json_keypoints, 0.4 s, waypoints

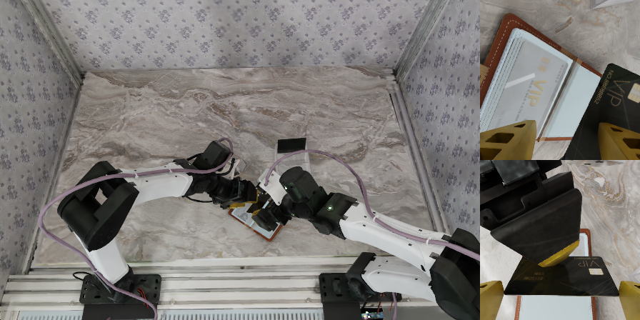R 203 -74 106, 41 54 -73, 80 -60 1, 84. L 221 -24 61, -7 -69 -72, -5 -72 69, 41. Camera -166 -7 970, 50 0 -87, 0 -100 -1
{"right": {"points": [153.1, -138.8, 193.4, 160.9, -42.4, 105.2, 244.4, -104.8, 106.0]}, "left": {"points": [228.6, 58.5, 147.5, 219.4, -46.3, 82.1, 222.3, -2.1, 39.6]}}

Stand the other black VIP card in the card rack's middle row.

{"right": {"points": [151.2, -142.1, 188.9, 158.9, -49.4, 97.7, 239.6, -110.4, 98.7]}, "left": {"points": [228.5, 57.8, 146.9, 218.1, -47.1, 81.7, 221.0, -2.7, 39.0]}}
